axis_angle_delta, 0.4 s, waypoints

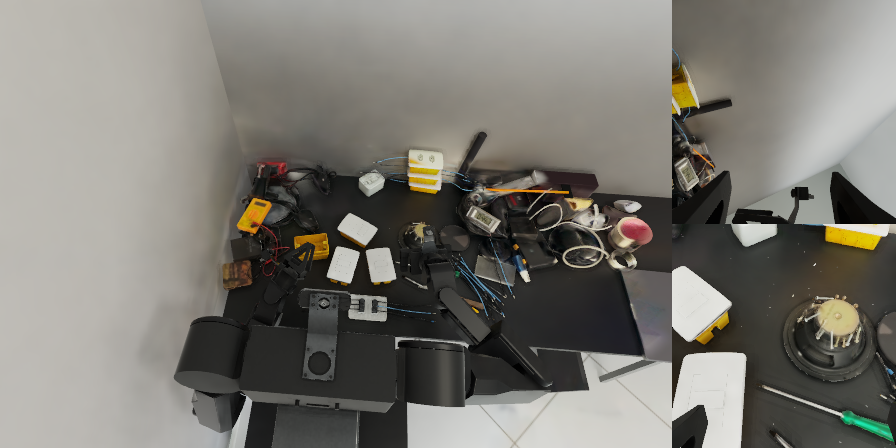R 412 -245 179, 75 14 -65, 19 -98 1, 99. L 379 76 213, 75 -52 42, -43 11 90, 56. Camera -173 -35 1221, 53 3 -85, 7 -100 1

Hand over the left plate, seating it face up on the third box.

done
